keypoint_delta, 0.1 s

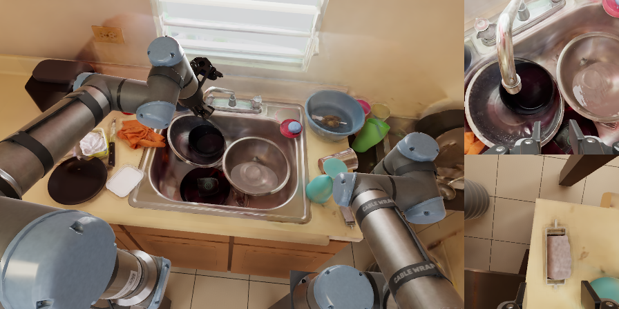R 434 823 378, 0 100 4, -100 0 -6, 56. L -80 694 608, 18 95 25, 82 0 -58, 31. Camera 1070, 2 83 55, 100 -3 0

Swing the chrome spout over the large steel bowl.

R500500500496500500505500500 L491449571501501496494500503
